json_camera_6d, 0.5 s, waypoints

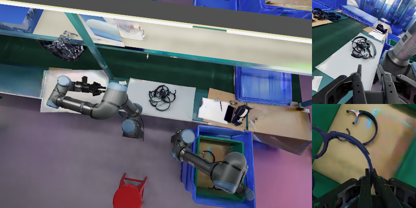R 665 702 1374, -9 8 99, 94 -31 11, 8. L -419 -117 1180, 91 6 41, 20 80 -56, 34. Camera 1429, 0 -27 -96
{"right": {"position": [0.665, 0.702, 1.374], "rotation": [-0.316, -0.948, 0.047, 0.944, -0.309, 0.115], "gripper": 0.008}, "left": {"position": [-0.419, -0.117, 1.180], "rotation": [0.367, -0.594, -0.716, 0.202, 0.802, -0.562], "gripper": 0.034}}

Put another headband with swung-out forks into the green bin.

{"right": {"position": [0.665, 0.748, 1.518], "rotation": [-0.322, -0.946, 0.048, 0.941, -0.314, 0.124], "gripper": 0.000}, "left": {"position": [-0.419, -0.117, 1.180], "rotation": [0.367, -0.594, -0.716, 0.202, 0.802, -0.562], "gripper": 0.034}}
